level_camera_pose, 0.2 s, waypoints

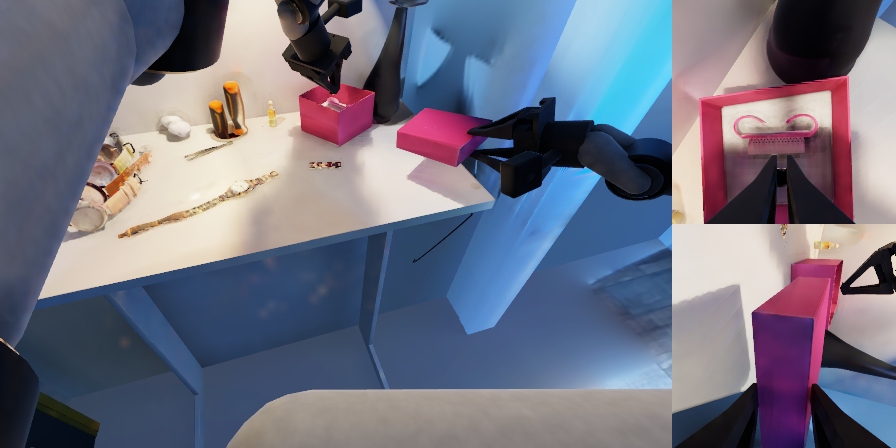R 211 268 431, -70 36 62, -27 -93 24, 32. L -4 258 603, 34 86 38, 75 0 -66, 6. Base. Camera 348, 0 72 70, 100 0 0
R553567358430536562473407524032 L499565401534586538575500434006 B500500500

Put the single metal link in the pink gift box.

R553567358430536562473407524030 L500566401534586538575500434001
